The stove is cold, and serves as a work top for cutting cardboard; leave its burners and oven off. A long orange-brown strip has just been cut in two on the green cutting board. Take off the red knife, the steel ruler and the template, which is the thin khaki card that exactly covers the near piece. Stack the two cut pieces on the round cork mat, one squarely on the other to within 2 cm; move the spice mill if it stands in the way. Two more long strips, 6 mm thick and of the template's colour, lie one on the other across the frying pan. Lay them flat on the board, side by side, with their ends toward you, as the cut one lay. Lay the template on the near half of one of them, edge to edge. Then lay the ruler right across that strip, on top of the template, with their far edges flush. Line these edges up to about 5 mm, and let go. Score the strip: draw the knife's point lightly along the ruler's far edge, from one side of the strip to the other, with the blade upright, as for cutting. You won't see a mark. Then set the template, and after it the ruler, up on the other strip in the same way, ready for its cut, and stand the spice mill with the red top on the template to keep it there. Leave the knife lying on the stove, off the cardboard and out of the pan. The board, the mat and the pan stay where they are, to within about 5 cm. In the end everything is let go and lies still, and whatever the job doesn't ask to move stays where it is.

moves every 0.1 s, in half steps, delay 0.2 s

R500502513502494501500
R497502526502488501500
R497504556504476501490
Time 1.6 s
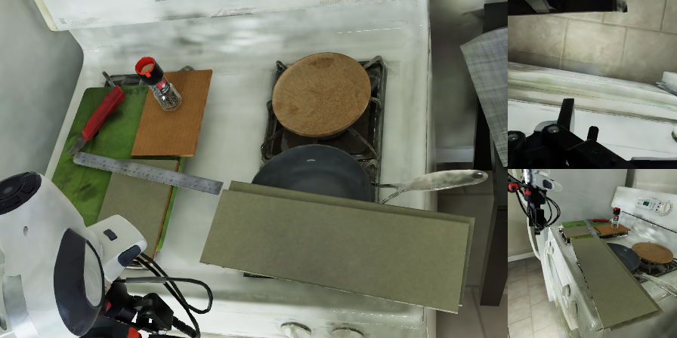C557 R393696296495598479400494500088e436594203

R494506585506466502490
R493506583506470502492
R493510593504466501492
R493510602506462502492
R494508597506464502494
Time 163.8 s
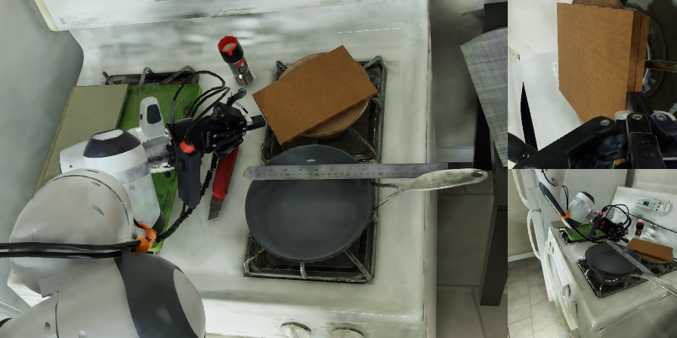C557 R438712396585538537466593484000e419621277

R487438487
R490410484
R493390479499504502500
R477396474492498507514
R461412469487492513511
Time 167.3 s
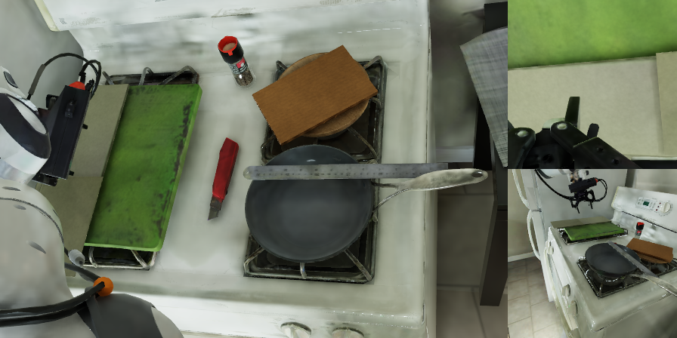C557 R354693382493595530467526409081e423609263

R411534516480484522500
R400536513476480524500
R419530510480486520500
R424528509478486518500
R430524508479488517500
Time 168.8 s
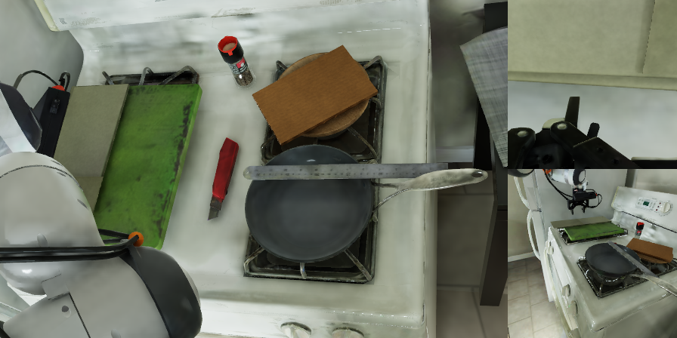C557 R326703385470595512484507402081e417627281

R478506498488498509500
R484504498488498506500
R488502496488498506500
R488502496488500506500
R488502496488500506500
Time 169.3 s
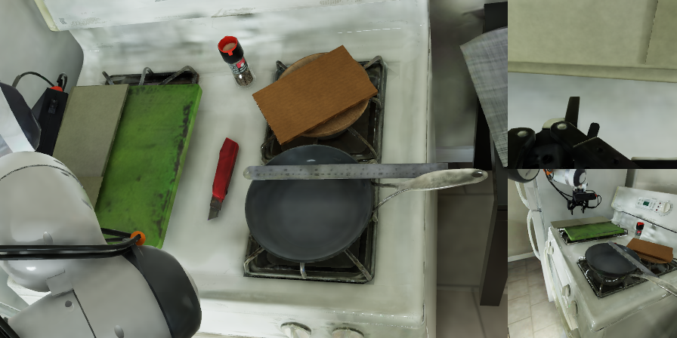C557 R325704385469594510486505401081e416630282

R490500500491500505500
R493500502495500503500
R498498503
hold
hold
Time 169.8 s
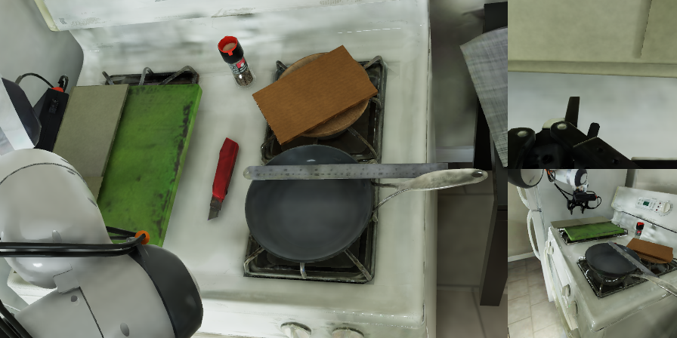C557 R323704385467594506486501401081e415632283

R501496498
hold
hold
R502500497
R504500498
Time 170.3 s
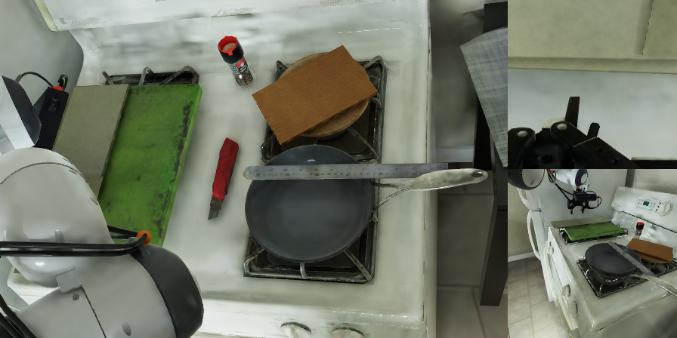C557 R323704385466594505486500401081e415633284

R504500498
R504500498
R504504498
R504508498
R507520498
R508530499
R508536499
R508540503
R502536507
R500534510
R499528512506502502500
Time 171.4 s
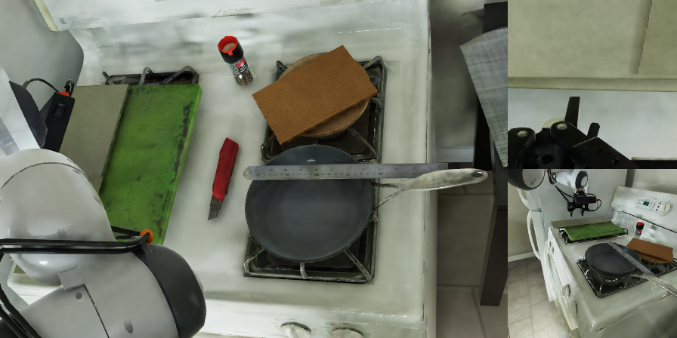C557 R325709383467595503486498401081e416633284

R499524512506502502500
R499518512506502502500
R499514512506502502500
R499512512506500502500
R499510512506500502500
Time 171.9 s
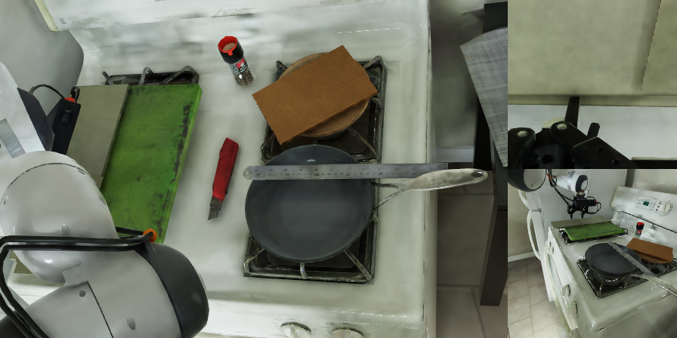C557 R324712383467594503486498401081e416634285

R499508512506502502500
R499508512506502502500
R500508510
R505508507
R512506504
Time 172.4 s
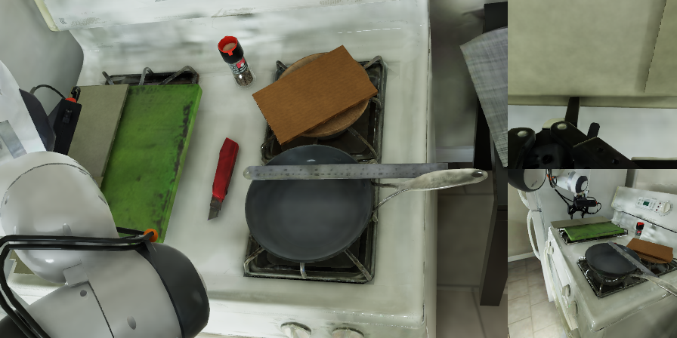C557 R324712384466594504486500401081e416634285

R517504501
R525502497
R531504494
R539504490
R546504488
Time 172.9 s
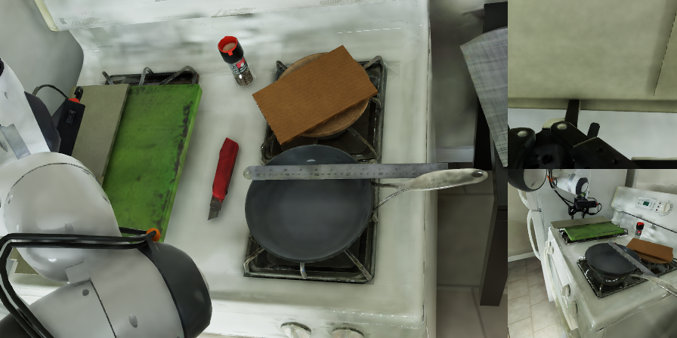C557 R325713385465593506485501401081e418633285

R552504485
R558504482
R560504479498500496500
R560504476
R560504476
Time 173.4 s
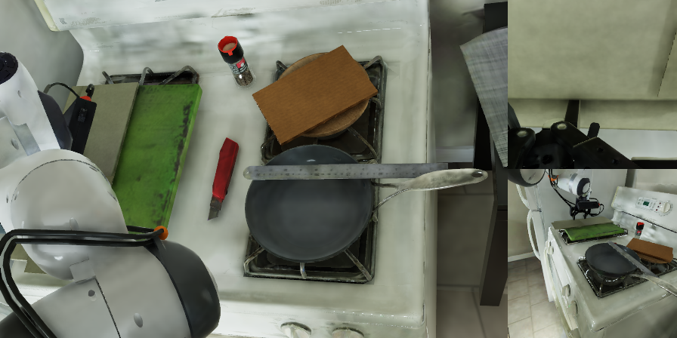C557 R332713385465593507485501401081e421630283

R559504473
R559504473498500496500
R559504473
R558504475
R557504473500500497500
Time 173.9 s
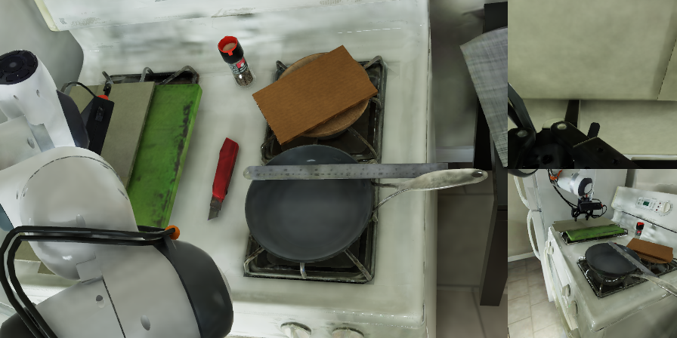C557 R341713384465594507484501401081e426625281

R543502475
R540502475
R536504477
R530504478
R529504480
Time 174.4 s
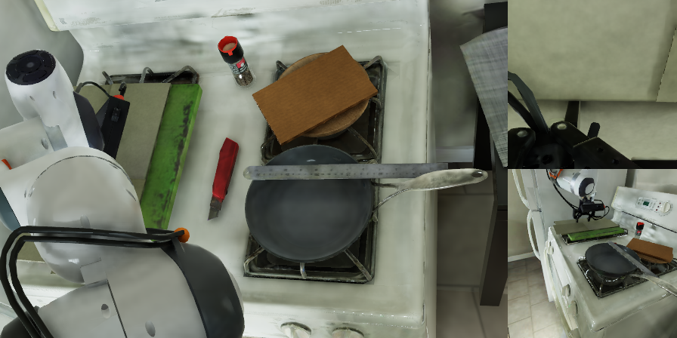C557 R348713382466594507483502401081e429621279

R528504481
R525504481
R525502481
R525502481
R524504483
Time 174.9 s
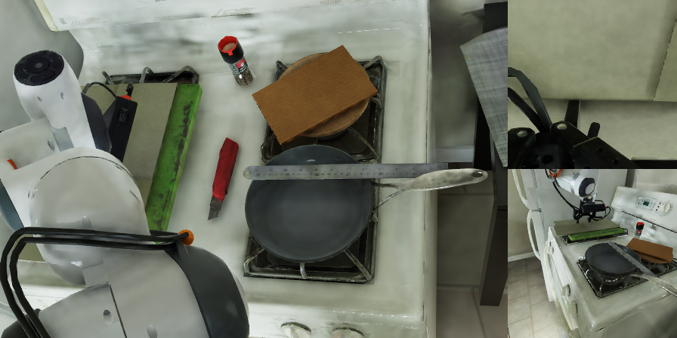C557 R351713382466594507483502401081e431620277

R521504483
R517504485
R512504484
R511504486
R508504486
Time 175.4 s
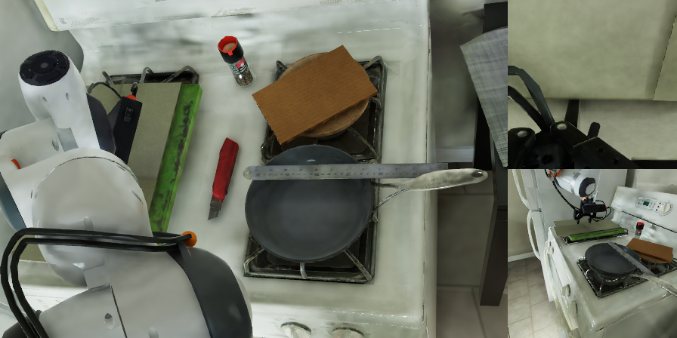C557 R353713381466594507483502401081e432619276

R508504486
R507504488
R506504489
R502502491
R499502494
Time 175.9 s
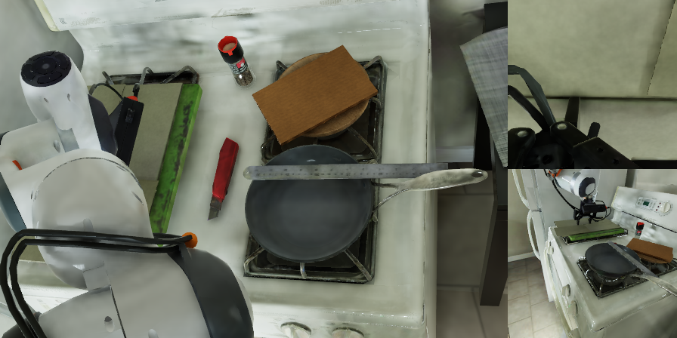C557 R354713380466594507483502401081e432618276

R498502496
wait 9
R497498500
R497494500
R497478500
R498460503
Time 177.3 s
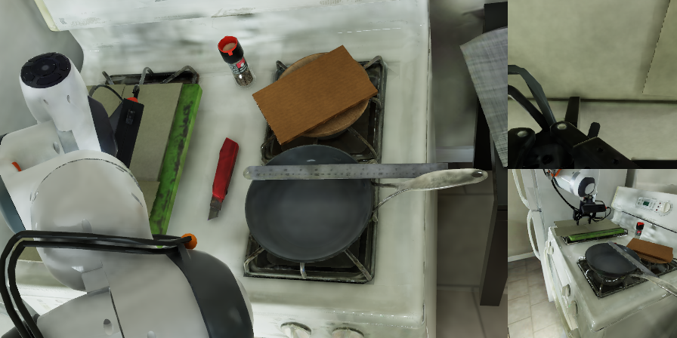C557 R354713379467594507484501401081e432617275

R503444492501502496500
R508430483504504495500
R518432461507506488500
R527444437511508483500
R528458433511510483500
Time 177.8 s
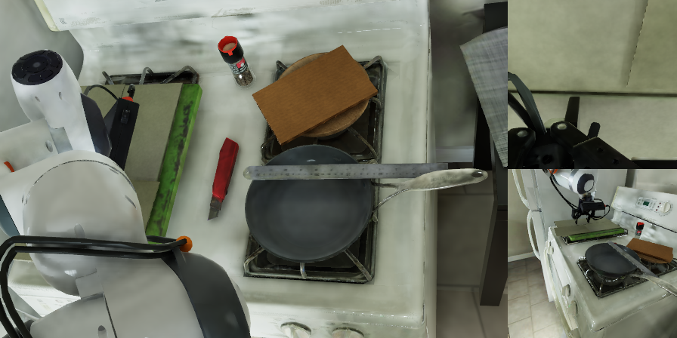C557 R354709375470595505486501401081e432613270

R534468425512510481500
R535474423516510480500
R535478426517512478500
R535480423520512478500
R534480422521510476500
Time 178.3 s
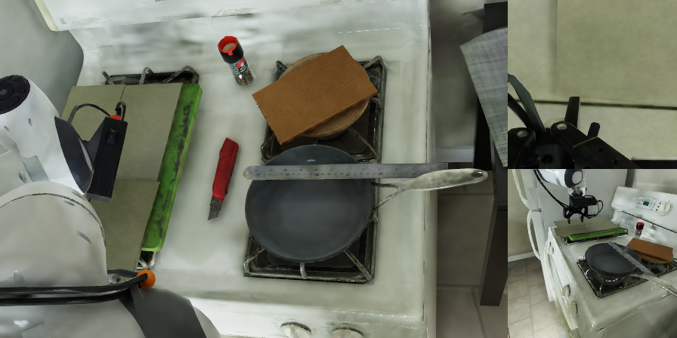C557 R359708360480598506486504401081e430605259

R533478426522510479500
R524474453520510485500
R520474462520508488500
R518474471519508489500
R513476474519508489500
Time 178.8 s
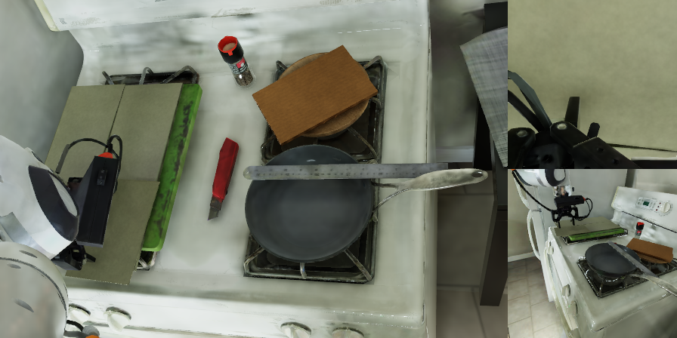C557 R365709343494599511485510402081e428598244

R509476479519508492500
R504474485518506494500
R501474493517506495500
R498474499515506497500
R496474502517506498500
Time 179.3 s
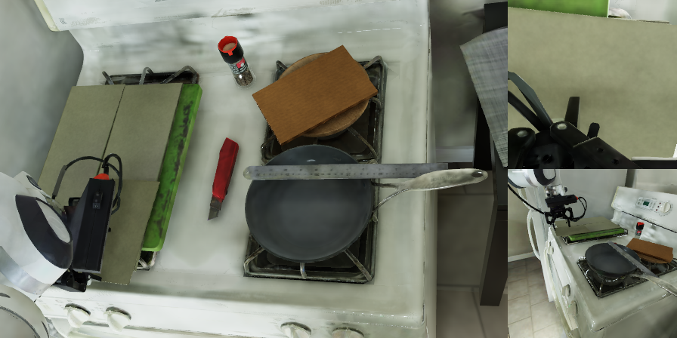C557 R367709336500599514486514402081e427596237

R495474503517506498500
R493474502517506498500
R492474504516506500500
R490474510514506501500
R489474517513504503500
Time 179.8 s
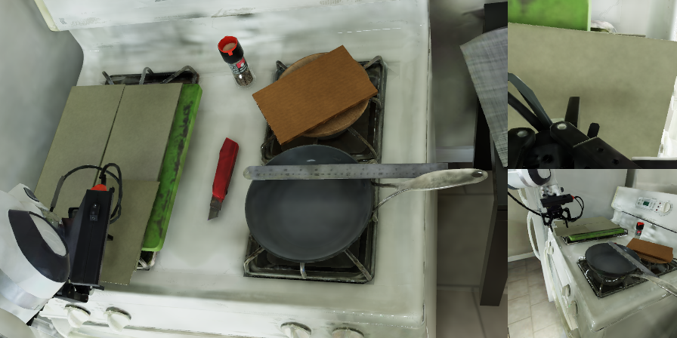C557 R369710333504599515485516402081e426595233

R487474520513504503500
R485474522513504503500
R485474522513504503500
R488478519510504503500
R491484511506502502500
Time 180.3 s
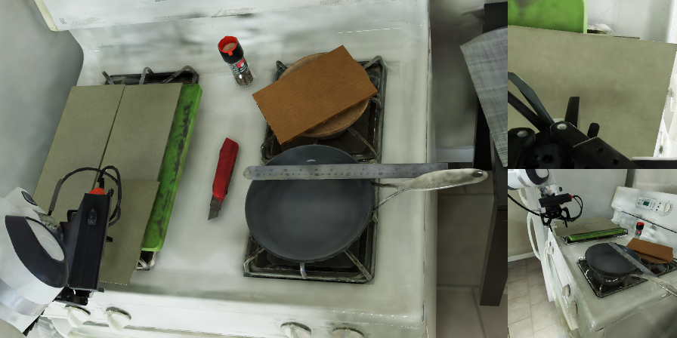C557 R368708334504598519484519403081e426595231

R495490506
R498496503
hold
hold
hold
